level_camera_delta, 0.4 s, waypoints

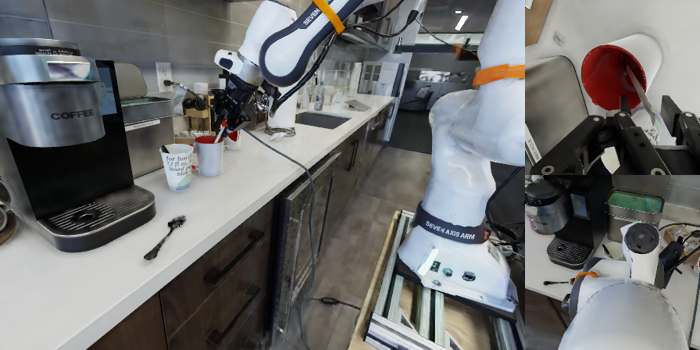R -111 186 730, -42 88 21, 66 46 -60, 35. Camera 342, 2 41 91, 100 -6 0

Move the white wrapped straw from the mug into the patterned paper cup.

R504498496499501499465
